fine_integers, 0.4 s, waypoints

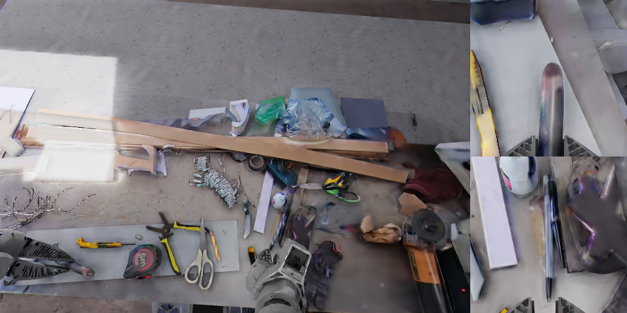R 413 -169 95, 30 -16 -94, -47 -88 0, 15. L 400 369 45, -17 -47 -86, -95 31 2, 17. Camera 436 -53 706, 38 -4 -92, -1 -100 4
41346,-16854,9478,29249,-7347,5181,1531,39956,36944,4476,15803,-21583,3965,1697

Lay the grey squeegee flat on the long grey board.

41498,-16837,9518,29227,-7406,5186,1529,40904,36695,3926,15695,-21810,4123,0
